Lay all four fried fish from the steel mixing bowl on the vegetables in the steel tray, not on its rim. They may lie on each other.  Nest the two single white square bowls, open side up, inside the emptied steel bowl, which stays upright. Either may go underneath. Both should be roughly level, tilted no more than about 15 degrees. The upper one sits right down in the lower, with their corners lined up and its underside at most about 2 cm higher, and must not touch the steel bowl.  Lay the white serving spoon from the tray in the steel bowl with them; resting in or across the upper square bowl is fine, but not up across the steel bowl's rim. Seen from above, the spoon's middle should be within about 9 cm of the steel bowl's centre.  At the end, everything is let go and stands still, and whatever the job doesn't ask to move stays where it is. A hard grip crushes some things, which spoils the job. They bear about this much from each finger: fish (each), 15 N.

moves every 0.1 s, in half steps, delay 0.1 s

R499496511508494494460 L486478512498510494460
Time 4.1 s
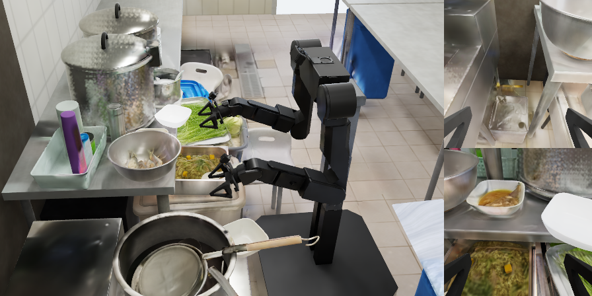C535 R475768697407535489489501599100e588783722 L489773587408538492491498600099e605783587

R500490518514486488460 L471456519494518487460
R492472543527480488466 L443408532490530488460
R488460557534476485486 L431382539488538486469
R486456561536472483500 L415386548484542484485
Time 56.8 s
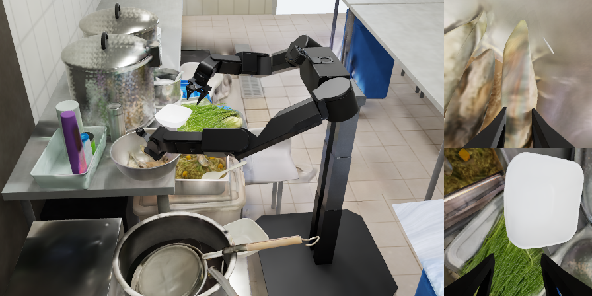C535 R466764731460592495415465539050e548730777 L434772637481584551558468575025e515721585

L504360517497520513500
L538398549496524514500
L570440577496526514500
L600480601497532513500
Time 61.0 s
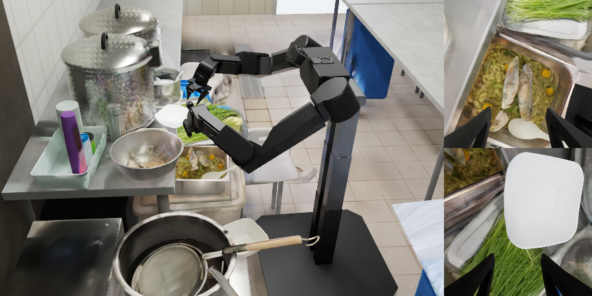C535 R466764731460592495415465539050e548730777 L472769674486587547592493540057e521734585

L425400417505474512500
L409440397502476509500
L397474386503472503500
L392490379503472503500
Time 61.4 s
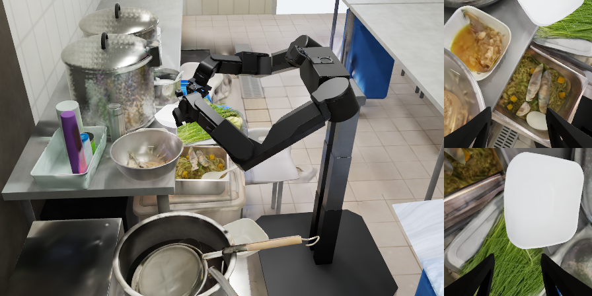C535 R466764731460592495415465539050e548730777 L458753661473585546585498553057e519726578

L392494377501472502500
L391492375500472503500
L400524386501474504500
L412558394500476503500
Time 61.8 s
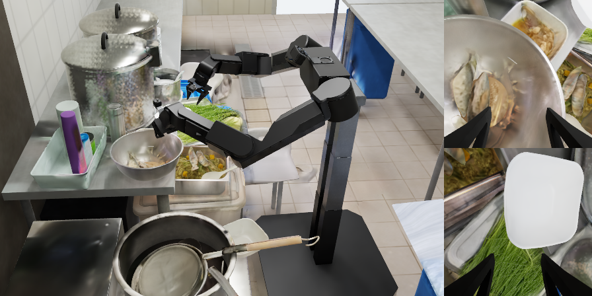C535 R466764731460592495415465539050e548730777 L439754642464583543577500564057e518720574

L447598424499482496500
L472620451498488494500
L494600487
L502576496499498493500
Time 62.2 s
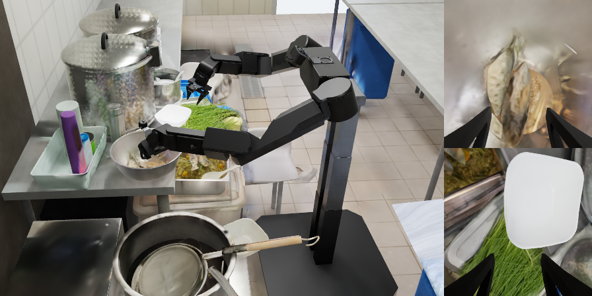C535 R466764731460592495415465539050e548730777 L428770628458582540570501571057e517719576

L497532490
L496508485
L495496494
L496494495
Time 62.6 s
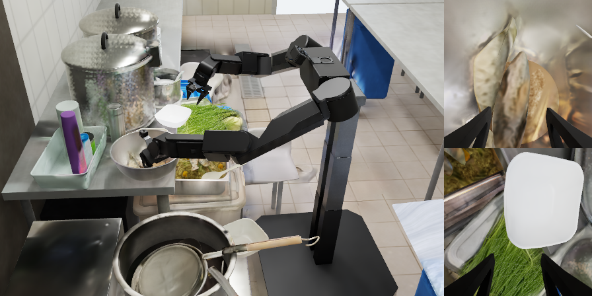C535 R466764731460592495415465539050e548730777 L428778628460583539570500571057e517721580

L496494495
L496492498
L497494497
hold
L498520491499500498500
L494540484496498495500
L496544483495496494500
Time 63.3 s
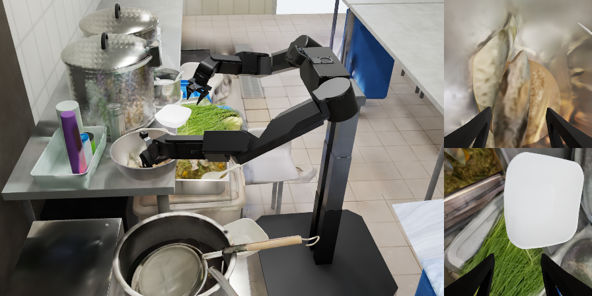C535 R466764731460592495415465539050e548730777 L428780628461583539571500571057e516721581

L495530491
L495520494
L496520495
L501518494
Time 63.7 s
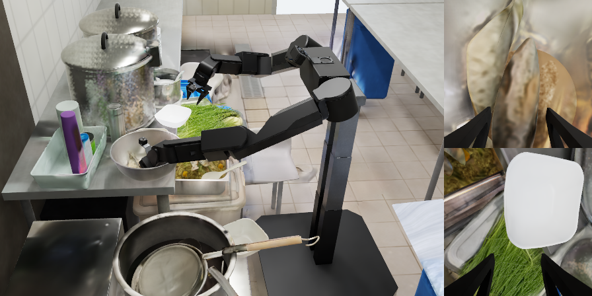C535 R466764731460592495415465539050e548730777 L428786627462584538570499571057e515720586

L501510494
L499506493
L501504494
L502506496
